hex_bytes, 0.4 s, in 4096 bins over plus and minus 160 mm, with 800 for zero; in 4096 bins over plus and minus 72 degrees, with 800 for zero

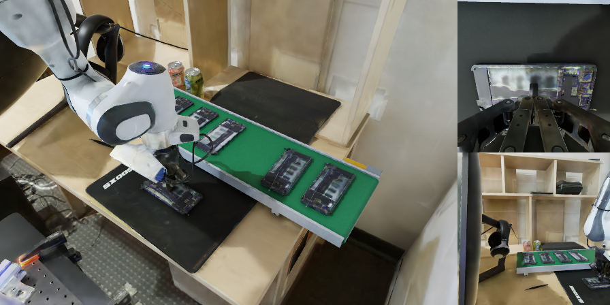R -160 623 558, 0 100 0, 80 0 -60, 0. Camera 646, -1 67 74, 100 1 0

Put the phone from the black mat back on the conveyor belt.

8068067F8800800800FFF
